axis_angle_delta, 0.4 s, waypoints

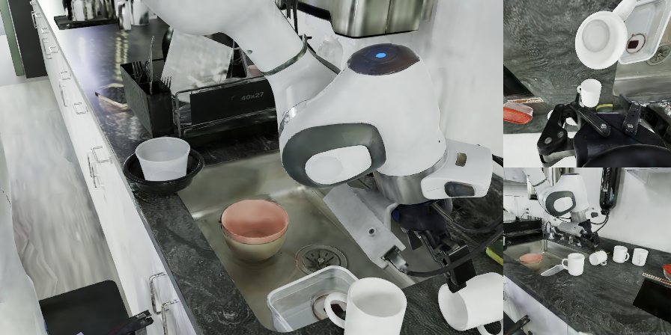R 562 -152 257, 39 -7 -92, 17 99 0, 87. Camera 86 -514 727, 39 77 -50, 89 -45 0

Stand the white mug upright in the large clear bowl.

position: 0.0 -1.3 0.3; rotation: -0.24 -0.80 0.55 2.8; gripper: 8.7
